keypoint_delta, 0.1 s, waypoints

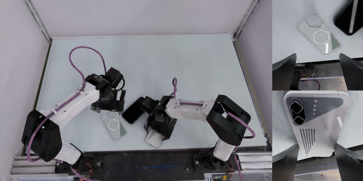R 77 953 291, 0 100 1, 89 0 -45, 72. L -138 857 370, 2 98 19, 99 1 -12, 88. Camera 972, -2 87 48, 100 2 0

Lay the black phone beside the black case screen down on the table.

R503506498518501493493498505 L500501500505499499497500501
